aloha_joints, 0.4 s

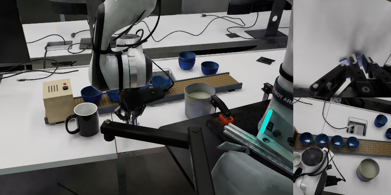R joints 58 55 -13 -119 62 168 -19, 403 284 24, 1 1 -100, -16 99 0, 16. Camera -384 528 667, 79 -30 -54, -36 -93 0
[1.015, 0.966, -0.236, -2.072, 1.083, 2.929, -0.333, 0.19]

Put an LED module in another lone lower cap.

[0.969, 0.769, -0.279, -2.278, 1.069, 2.917, -0.487, 0.00]
